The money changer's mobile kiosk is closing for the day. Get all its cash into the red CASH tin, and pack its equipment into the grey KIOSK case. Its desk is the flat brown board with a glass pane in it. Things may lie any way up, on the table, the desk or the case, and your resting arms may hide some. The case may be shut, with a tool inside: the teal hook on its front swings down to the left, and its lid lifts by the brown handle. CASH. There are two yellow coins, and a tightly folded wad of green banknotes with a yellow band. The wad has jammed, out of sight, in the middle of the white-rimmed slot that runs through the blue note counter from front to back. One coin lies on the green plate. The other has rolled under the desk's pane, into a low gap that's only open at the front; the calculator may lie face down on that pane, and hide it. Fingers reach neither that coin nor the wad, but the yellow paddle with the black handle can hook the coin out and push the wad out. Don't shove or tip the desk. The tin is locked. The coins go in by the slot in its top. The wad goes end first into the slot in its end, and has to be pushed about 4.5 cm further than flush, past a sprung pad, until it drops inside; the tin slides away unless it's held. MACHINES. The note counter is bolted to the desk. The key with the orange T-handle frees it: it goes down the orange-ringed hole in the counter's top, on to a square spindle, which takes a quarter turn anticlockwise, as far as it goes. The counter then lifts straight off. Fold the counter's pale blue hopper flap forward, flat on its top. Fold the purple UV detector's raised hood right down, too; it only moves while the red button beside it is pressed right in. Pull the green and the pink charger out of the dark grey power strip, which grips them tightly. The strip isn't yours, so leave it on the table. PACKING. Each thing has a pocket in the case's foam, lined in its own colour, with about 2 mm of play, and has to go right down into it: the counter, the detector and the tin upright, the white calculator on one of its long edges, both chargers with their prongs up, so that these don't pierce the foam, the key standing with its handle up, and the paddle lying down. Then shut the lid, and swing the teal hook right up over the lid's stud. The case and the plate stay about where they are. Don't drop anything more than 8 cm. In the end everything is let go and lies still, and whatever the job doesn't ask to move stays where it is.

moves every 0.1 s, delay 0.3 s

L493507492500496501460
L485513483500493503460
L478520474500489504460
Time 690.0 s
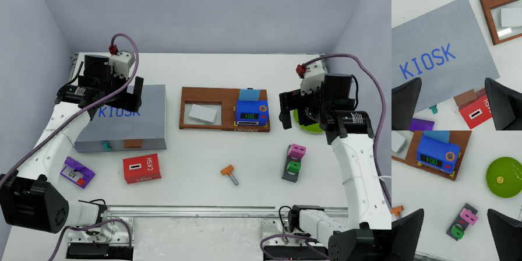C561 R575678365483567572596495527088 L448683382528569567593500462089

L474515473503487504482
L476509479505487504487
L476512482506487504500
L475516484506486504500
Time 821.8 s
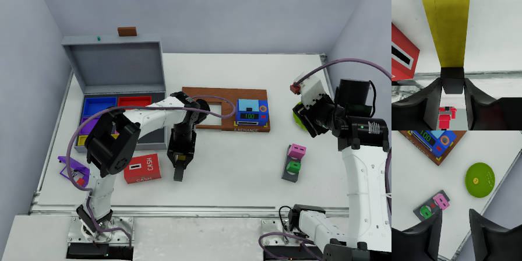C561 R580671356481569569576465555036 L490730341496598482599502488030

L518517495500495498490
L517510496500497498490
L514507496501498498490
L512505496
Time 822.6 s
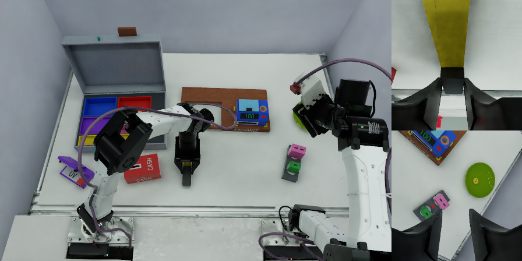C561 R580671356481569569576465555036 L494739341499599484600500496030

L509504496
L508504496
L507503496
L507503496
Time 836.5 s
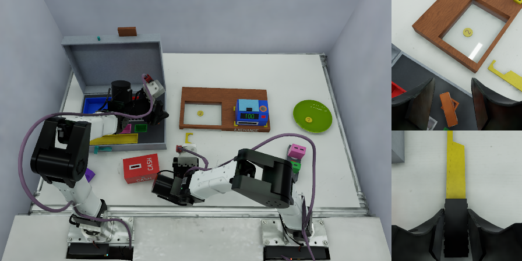C561 R494739346504553585600501495030 L474717393577542549554500416050

R502501501
hold
hold
hold
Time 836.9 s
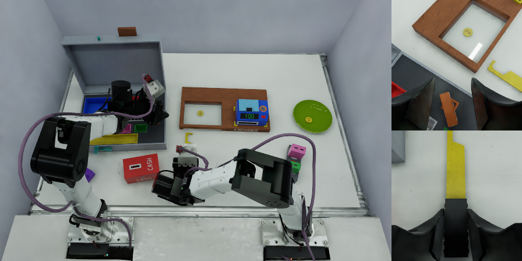C561 R494739346504553585600501495030 L474717393577542549554500416050

R501501501
R501503501
R501504502
R501505502500501499490
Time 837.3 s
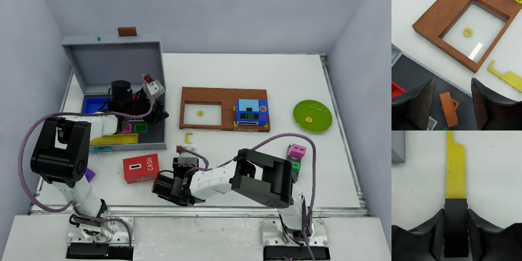C561 R494739346503553585600501495030 L474717393577542549554500416050

R502505503
R502504504
R501502507
R500502508
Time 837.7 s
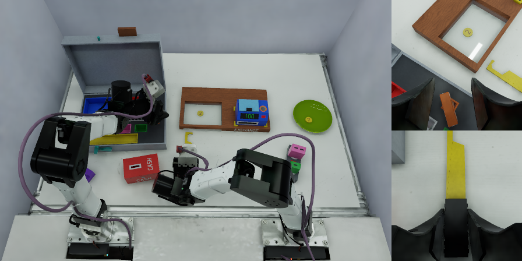C561 R494740346504552585600501495030 L474717393577542549554500416050

R499501509
R498501509
R497501510
R497501511
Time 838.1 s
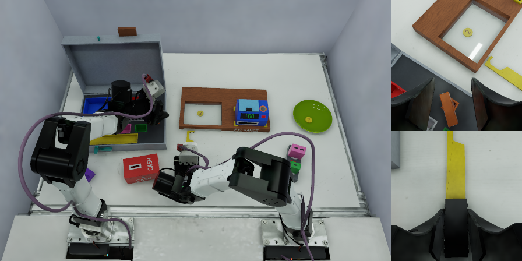C561 R495740349506551586600500493030 L474717393577542549554500416050

R497501515
R496500519
R496500522
R495500524
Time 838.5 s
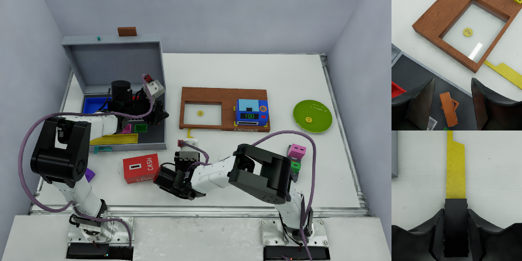C561 R496740353506551586600500493030 L474717393577542549554500416050

R494499524
R492499525499497501490
R491499525499497501490
R490498526499497501490
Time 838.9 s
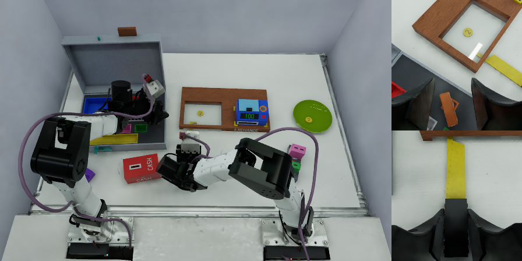C561 R497740360507551586600499492030 L474717393577542549554500416050

R490498526499497501490
R490498526499496502490
R490498523499496502490
R490498520499496502490
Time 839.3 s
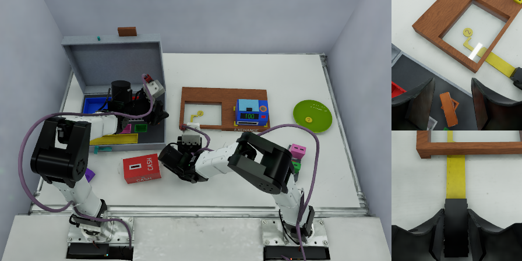C561 R498740368508551586600498492030 L474717393577542549554500416050

R489498513499497502490
R488498507499497502490
R488498503499497503490
R489498502499497503490
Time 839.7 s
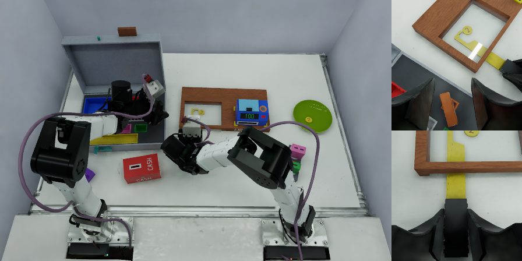C561 R499740374508551586600498492030 L474717393577542549554500416050

R493498501499497503490
R498499501499498503490
R503499501499498503490
R509500499499498502490
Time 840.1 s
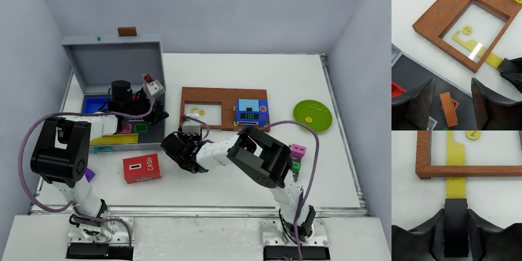C561 R498740375507551586600497493030 L474717393577542549554500416050

R514500498
R519500497
R520501497
R518501497
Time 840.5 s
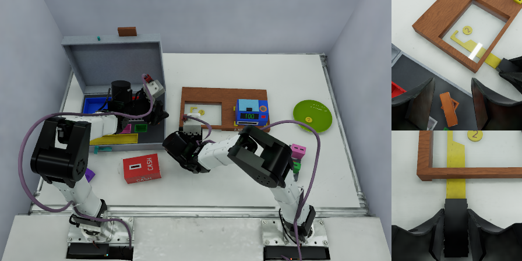C561 R499740375505550586600501494030 L474717393577542549554500416050

R512501496497499499490
R508501496497499499490
R505502492497499499490
R505502488497498499490
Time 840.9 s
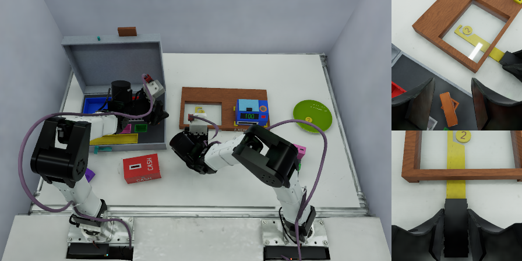C561 R504740376505550586600501494030 L474717393577542549554500416050

R506503482497498499490
R507504476497498499490
R506504470497499499490
R504504464497499499490
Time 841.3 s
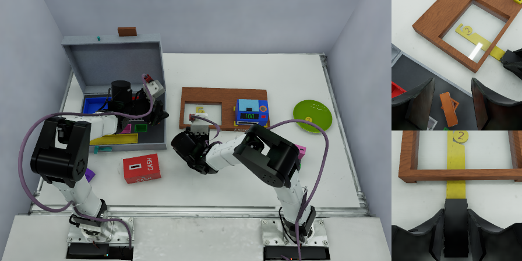C561 R505740375505550586600501494030 L474717393577542549554500416050

R503504460497499499490
R504504459496499499490
R506504459496499499490
R507504460496500499490
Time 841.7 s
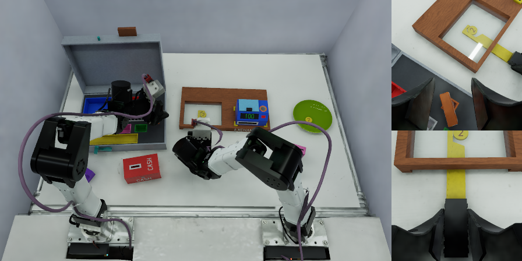C561 R505740369505549587600501494030 L474717393577542549554500416050

R508504460496500499490
R508504460497500499490
R509505460497500499490
R510505460497500498490
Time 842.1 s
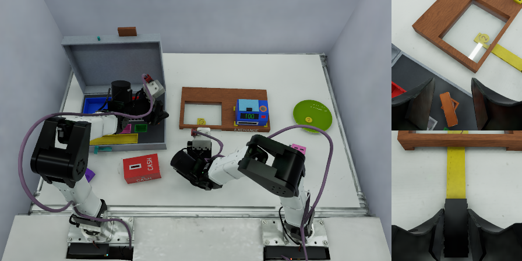C561 R505740360504550587600501495030 L474717393577542549554500416050

R510504460496501498490
R511505460496501498490
R511504463496501498490
R511504467496501498490
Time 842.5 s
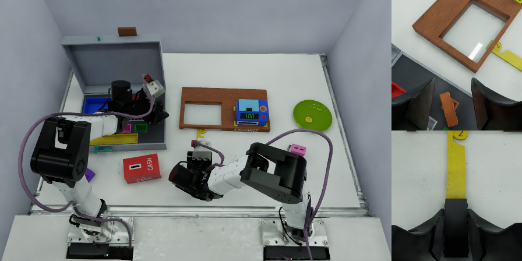C561 R505740350503549587600501495030 L474717393577542549554500416050

R511504476496501498490
R510504483496500498490
R507497488496500498490
R505491490496499498490
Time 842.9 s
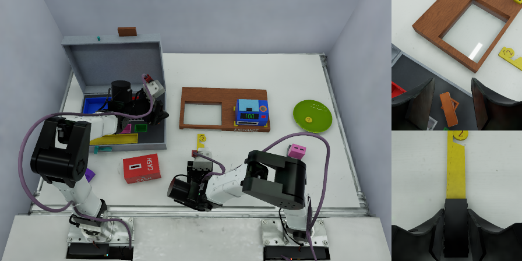C561 R505740343504549587600502494030 L474717393577542549554500416050

R503483491496499498490
R499475494496499499490
R495470496497499501490
R492467498
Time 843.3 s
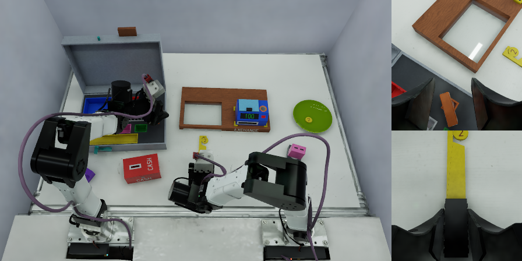C561 R507740342506550586600499494030 L474717393577542549554500416050

R494474499
R497482498
R499488498
R499489498
